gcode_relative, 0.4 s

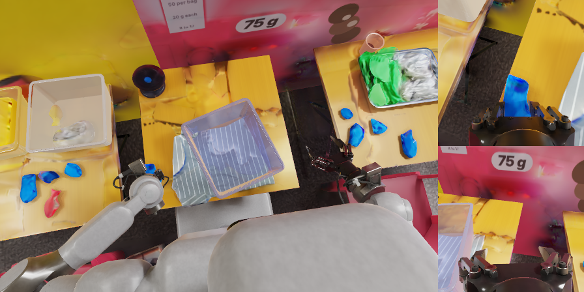R 295 -331 262, 78 19 -59, 25 -97 1, 88. L 302 262 65, 33 13 -94, 35 -94 -1, 38. Camera 127 26 1129, 23 -3 -97, -15 -99 0

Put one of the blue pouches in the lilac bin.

T2 G91 G1 X15.8 Y-41.6 Z78.3 A-0.8 B-0.5 C-1.7 S20.2
